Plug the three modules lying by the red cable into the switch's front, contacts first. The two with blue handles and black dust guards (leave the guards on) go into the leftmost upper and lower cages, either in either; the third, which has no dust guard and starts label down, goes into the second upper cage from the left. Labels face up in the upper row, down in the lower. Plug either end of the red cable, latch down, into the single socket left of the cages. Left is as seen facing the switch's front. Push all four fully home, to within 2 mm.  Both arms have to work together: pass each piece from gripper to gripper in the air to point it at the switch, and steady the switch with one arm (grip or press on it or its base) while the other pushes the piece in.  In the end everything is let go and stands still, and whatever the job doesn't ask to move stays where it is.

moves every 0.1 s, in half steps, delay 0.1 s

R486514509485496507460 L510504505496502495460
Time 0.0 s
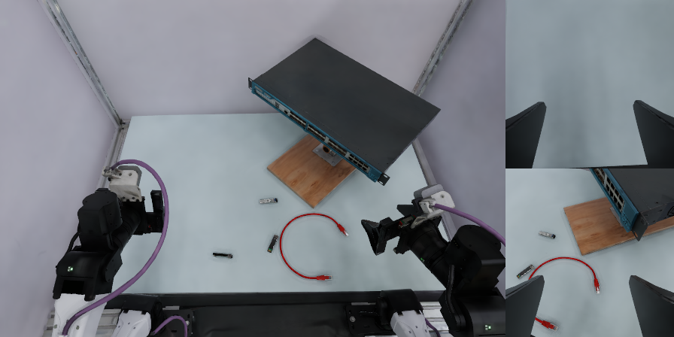C556 R569657326463526589592499538087 L434671337501552586600504496087

R473526515471494512460 L520508512491506489460
R451548523447492518460 L535512517486510483460
R434562527431492524485 L545512522483512477480
R424568525419502522489 L559504523483514470485
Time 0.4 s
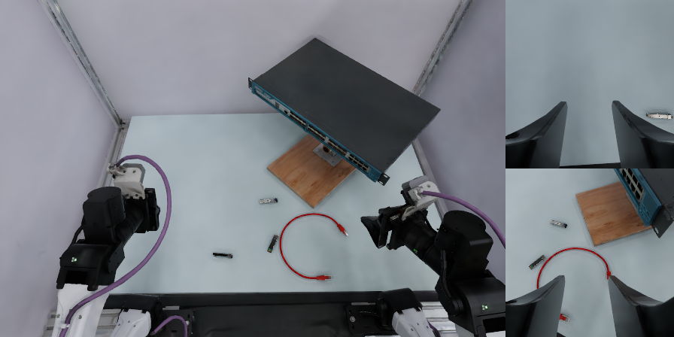C556 R562665329455543578589513544036 L436676339504559580600500495035

R420568520415512517500 L569494523483516465494
R414570513414520510500 L580490527481518459500
R413574508416528503500 L586492527477520457500
R416576506423540492500 L592494525474518454500
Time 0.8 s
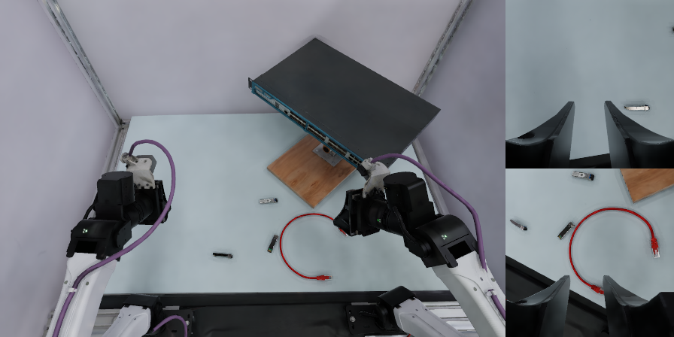C556 R548679332454573550589534531034 L444680344518569570598485490030

R417576505430546486500 L593492523473518452500
R416576506439552478500 L591492520474516454500
R417576510448558473500 L586490519474514457500
R413576511459562470500 L581486515475514458500
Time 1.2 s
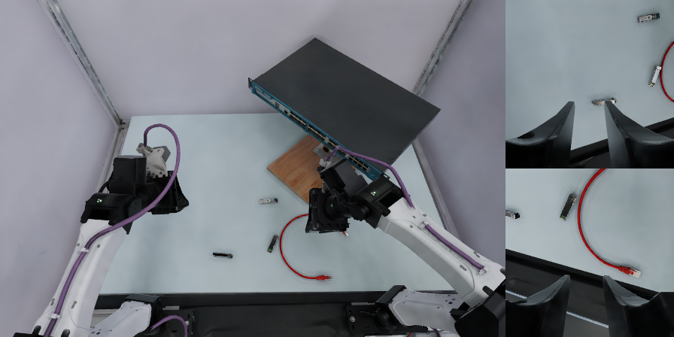C556 R533695333472593524596528503034 L454683348535575557593465488030

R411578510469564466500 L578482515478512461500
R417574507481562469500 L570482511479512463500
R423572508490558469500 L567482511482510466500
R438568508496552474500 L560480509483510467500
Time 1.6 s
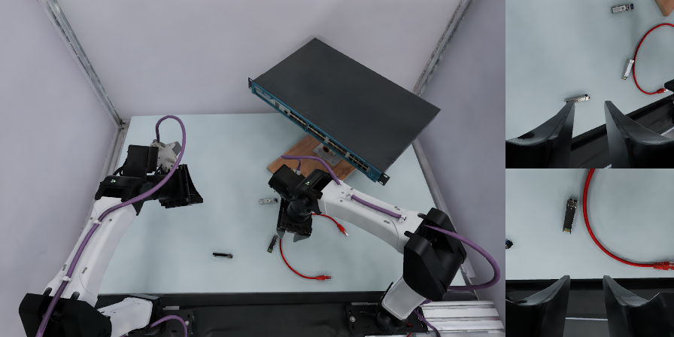C556 R518710334493599512597510477034 L463685350548576545587451491030

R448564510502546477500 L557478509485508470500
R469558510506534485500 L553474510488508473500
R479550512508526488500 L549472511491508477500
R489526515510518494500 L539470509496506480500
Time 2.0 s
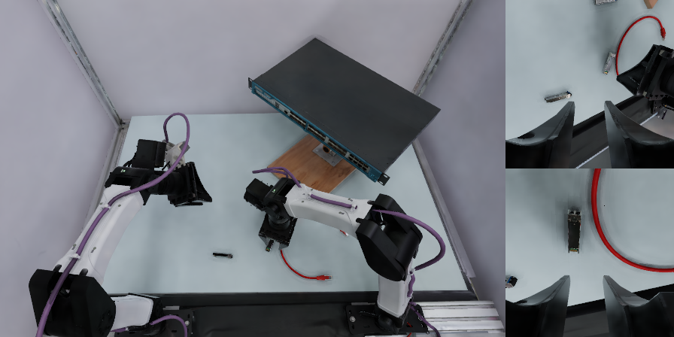C556 R511722334504600509592500461034 L468687352555575537582443494030

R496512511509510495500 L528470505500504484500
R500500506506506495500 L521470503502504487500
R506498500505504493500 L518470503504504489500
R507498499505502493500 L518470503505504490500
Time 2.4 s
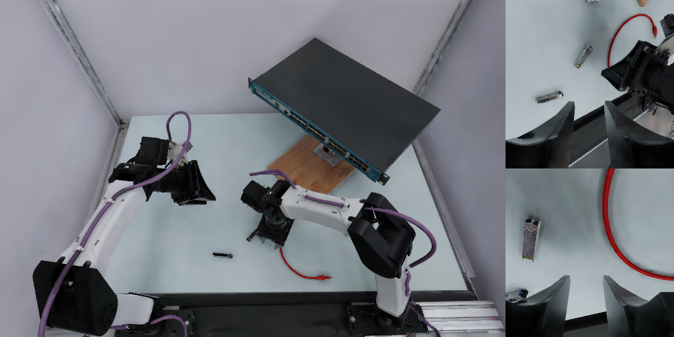C556 R509724336503599511590502457034 L469687352557574535580440496030

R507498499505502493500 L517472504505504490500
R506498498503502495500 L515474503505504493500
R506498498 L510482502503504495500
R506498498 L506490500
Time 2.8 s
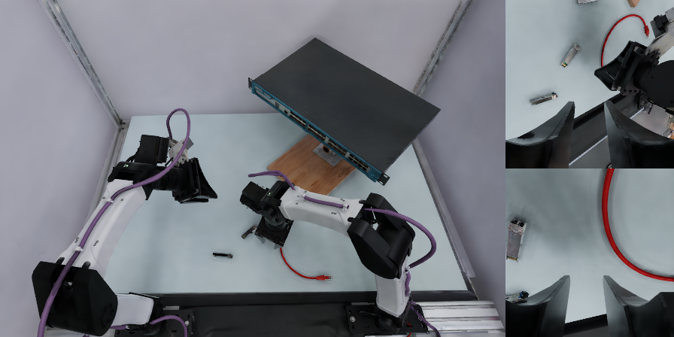C556 R510724336505599514590502456034 L471683352560572535578438493030

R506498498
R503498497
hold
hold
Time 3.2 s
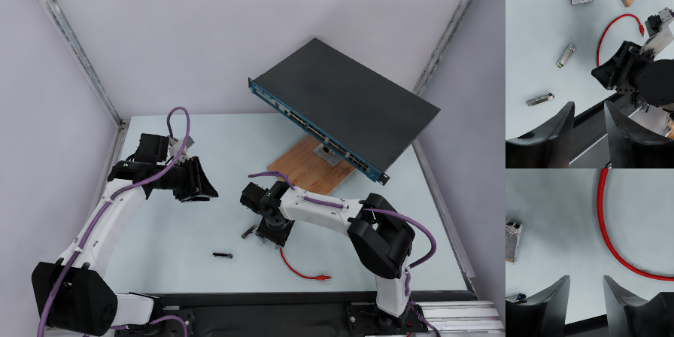C556 R510724336506599513590500456034 L472683352561571535577437492030

L497504500
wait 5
R479496510499510498500 L481506511496494501500
R461494520499520498500 L463508524490492501500
R438496532497534497500 L444508537483488499500
R438506532496540495500 L436506539482488497500
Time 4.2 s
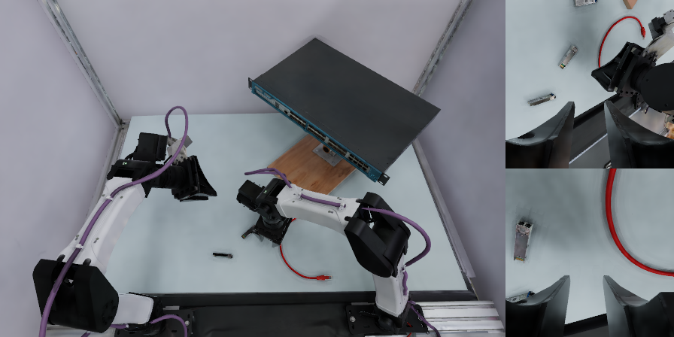C556 R505722339506599514587502451034 L468684356560572535577437498030

R454510523495538494500 L448504526485492497500
R466508516495536494500 L458502512486496496500
R475502511496532495500 L468500506489500496500
R475500511497528497500 L468498506489500496500
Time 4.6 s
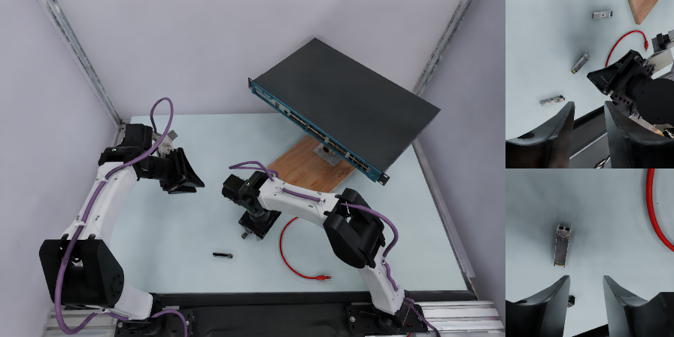C556 R497723343509599511578501437034 L460684361558574534576436508030

R479502510497524497500 L473500505489500496500
R490506503497518497500 L483500499492500496500
R493508504497514497500 L486500496495500497500
R494510502497512497500 L486498496495500497500
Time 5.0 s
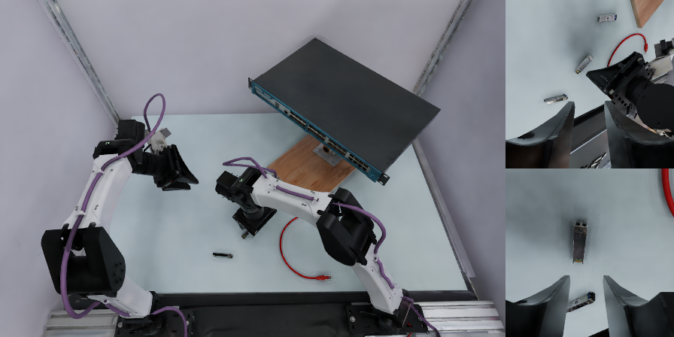C556 R494722345509599511571501430034 L457685363558574532576436511030

R488510505499512498500 L483496499495500497500
R487510506499512498500 L481498503495498497500
R487510506499512498500 L481498503495500497500
R491508505499510498500 L487498498495500497500
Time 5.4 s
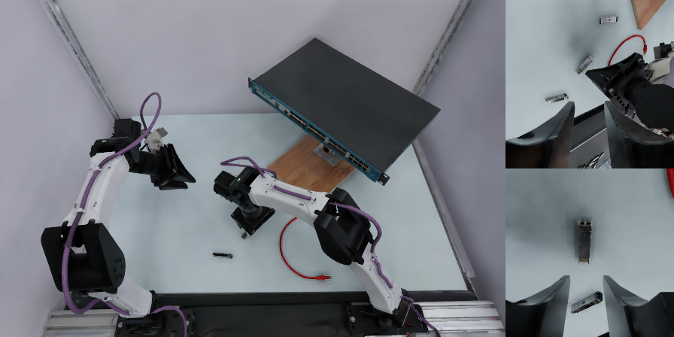C556 R492722346509599511568502427034 L454685364558575532575435513030

R497508503497508497500 L492498496
R502508499497504497500 L498498494
R502508499 L499498493
R502510499 L499498493
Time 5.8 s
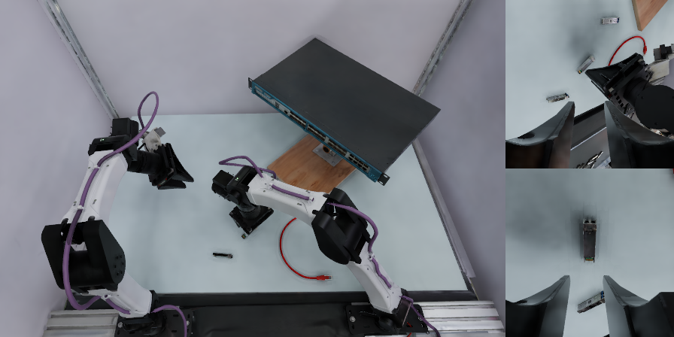C556 R491722346509599511566502425034 L453685365558575532575435515030

R502510499 L499498493
R502508499 L499498496
R502504499 L497498497
hold
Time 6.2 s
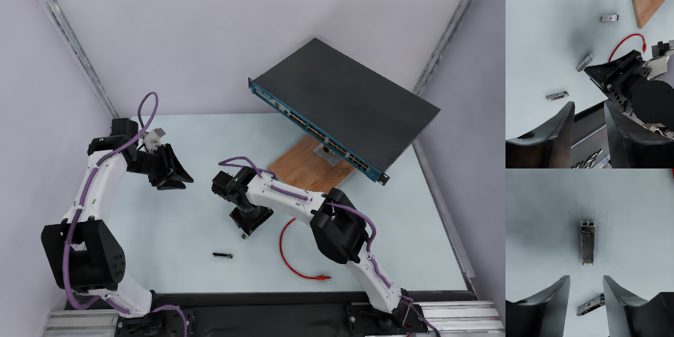C556 R491724346511599510566500425034 L453685364559574531574435515030

hold
hold
hold
hold
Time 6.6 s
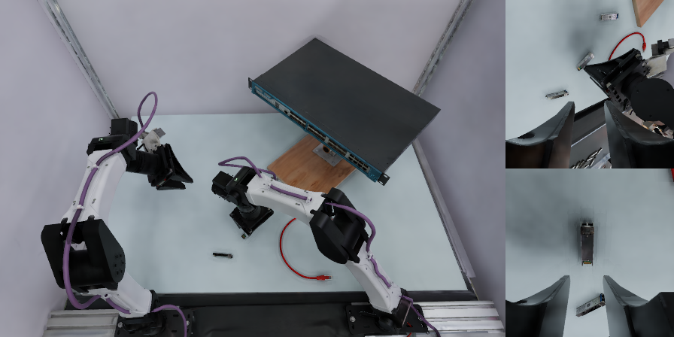C556 R491724346511599510566500424034 L453685364560574530574435515030

R500516500
R500528500
R501538502
R504546499500502500500
R504546499
R503538500
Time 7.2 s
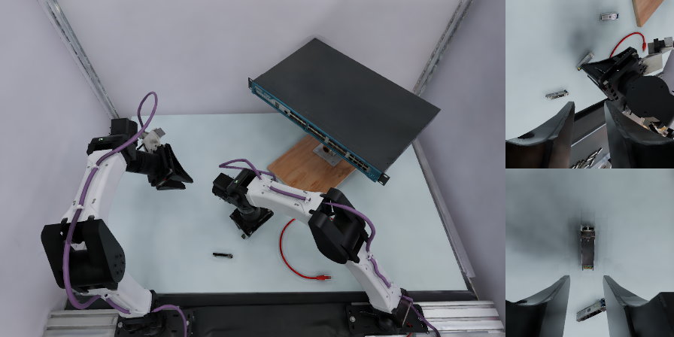C556 R491726346511599510565501424034 L453685364560574530574435515030

R503534503
R503534503
R507536502
R508538501
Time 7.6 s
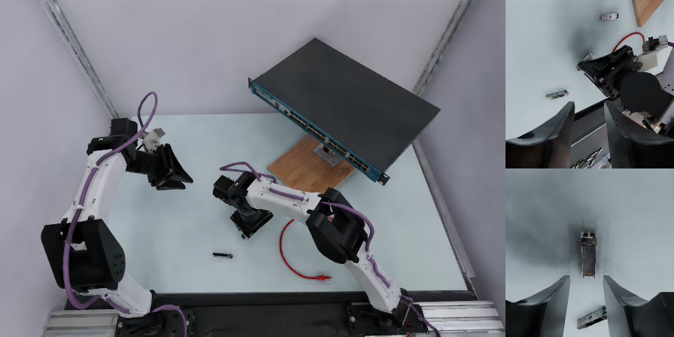C556 R491729346510599510565501424034 L453685364560574530574435515030

R508532501
R507526502
R507520502
R508518501
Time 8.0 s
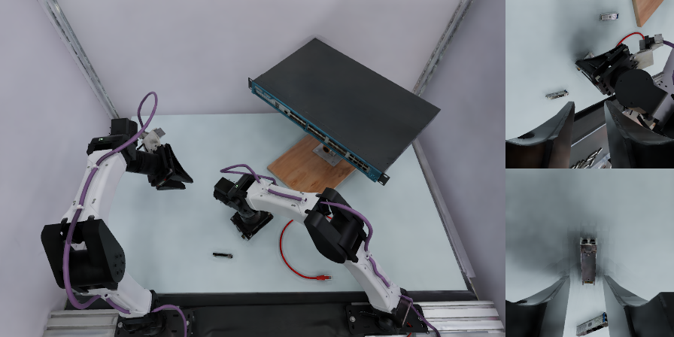C556 R491731346510599510565502424034 L453685364560574530574435515030

R508518501
R510518499
R508516501
R507510502
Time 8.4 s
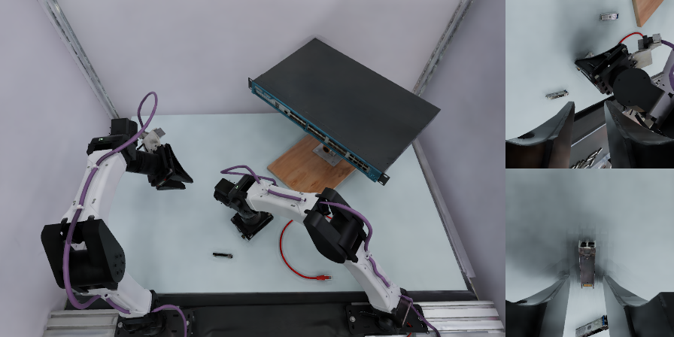C556 R491733346510599510565501424034 L453685364560574530574435515030

R504508502
R503508500
R503508500
R503508500
R503508500
R503508500
R503508500
R503508500
R503508500
R503508500
R502488499
R499468496
R496450493
R495430494
R493434498
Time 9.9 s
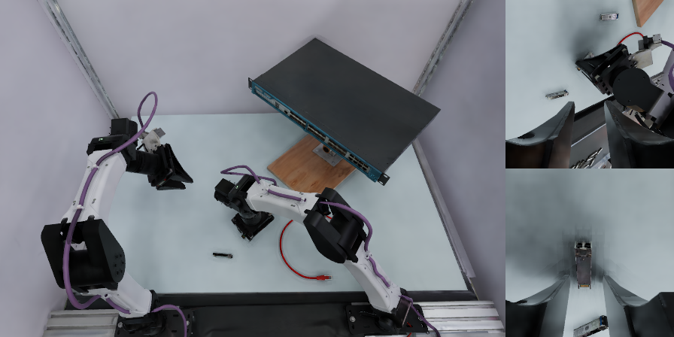C556 R492731346511599509565500424034 L453685364560574530574435515030

R493444498
R499462493
R498466494
R495466497
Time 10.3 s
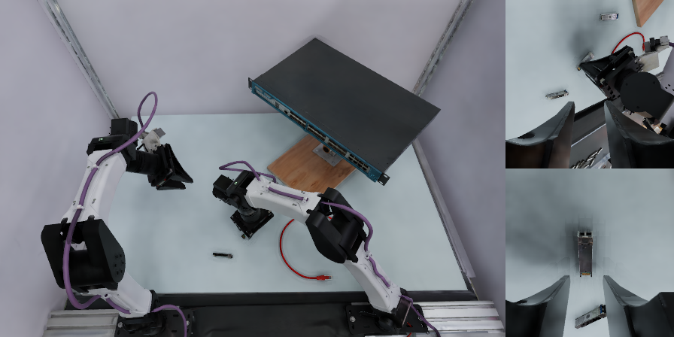C556 R491728346512599509565499424034 L453685364560574530574435515030

R493466498
R493468498
R493474498
R495480497
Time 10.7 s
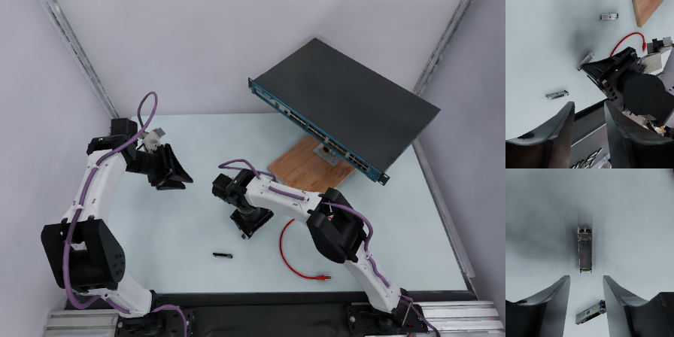C556 R491726346512599509565499424034 L453685364560574530574435515030

R494482500
R494482502
R495486504
R497492503
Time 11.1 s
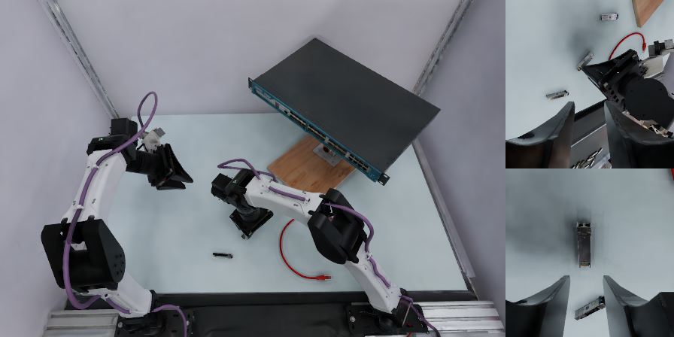C556 R491724345511599510565500424034 L453685364560574531574435514030

hold
R500504500
R500506500
R500506500
R500504500
R500504500
R500504500
R500504500
R501506502
R500504500
hold
R500502500
R500500500
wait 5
R503516503
R504528505
R505538506
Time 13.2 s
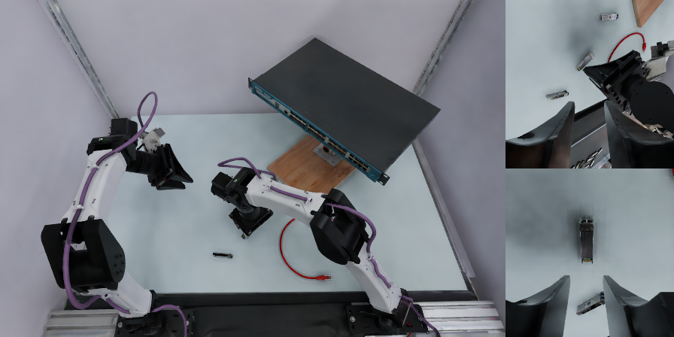C556 R490724346510599510565502424034 L453685364560574531574435514030

R511544504
R512542505
R511536507
R511534507
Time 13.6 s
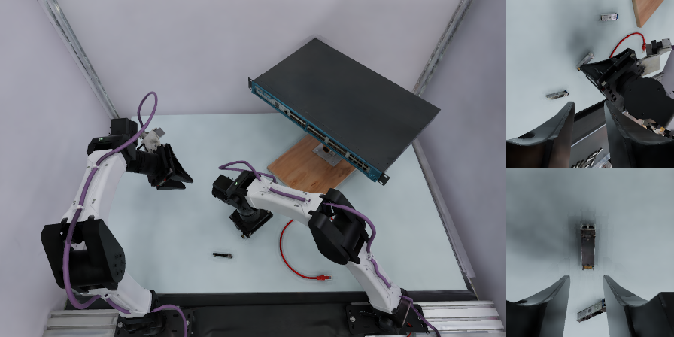C556 R490727346509599511565502424034 L453685364560574531574435514030

R512538505
R515542503496500495500
R515544503496500495500
R515538503496498495500
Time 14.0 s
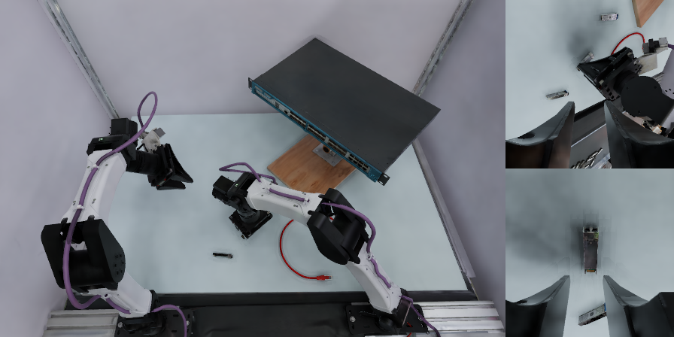C556 R490729346508599512565503424034 L453685364560574531574435514030

R515536503495498494500
R515532503495500494500
R517530501495500494500
R517530501495500494500
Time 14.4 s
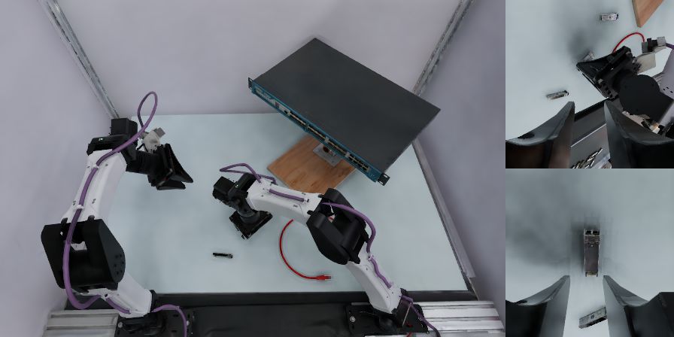C556 R490729346508599512565504424034 L453685364560574531574435514030

R517530501495498494500
R516530500495498494500
R512524498495498494500
R506514495
R500502497
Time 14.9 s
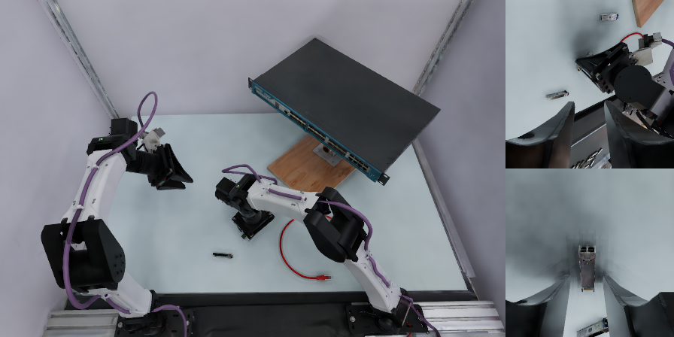C556 R492733347510599510565501424034 L453685364560574531574435514030

hold
hold
R500502497
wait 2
R500502497500500500466
R502502499499500498466
